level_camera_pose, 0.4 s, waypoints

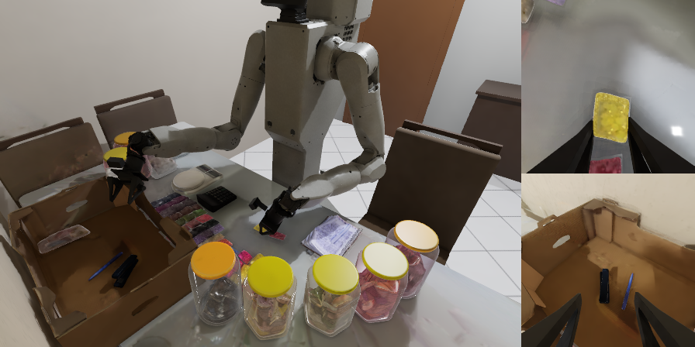R -449 590 714, -13 50 -85, -99 0 16, 58. L 13 814 803, -42 88 23, 43 -3 90, 37. Camera 828, 0 57 83, 100 0 0
R388647428487550415401500516058 L503703451458588523543497590037

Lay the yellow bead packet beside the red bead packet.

R388647428487550414401500516059 L503703449457588522542498591030
